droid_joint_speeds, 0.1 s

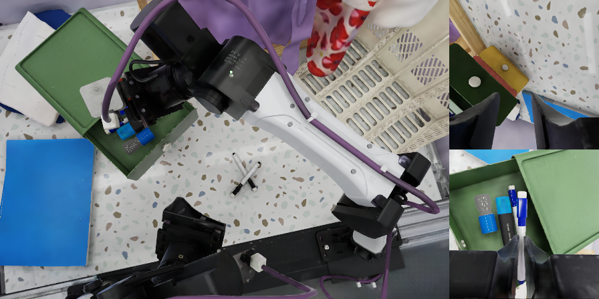R joints 42 120 129 -53 -34 -54, 348 113 262, 5 81 -58, 93 18 33, 8. L joints -77 73 71 -64 -25 44, 148 77 213, 49 -27 -83, -76 34 -56, 40. Camera 147 -4 758, 18 -3 -98, -21 -98 0

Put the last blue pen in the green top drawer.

[0.03, 0.20, -0.06, 0.08, -0.13, -0.29, 1.00, 0.00, 0.00, 0.00, 0.00, 0.00, 0.00, 0.54]
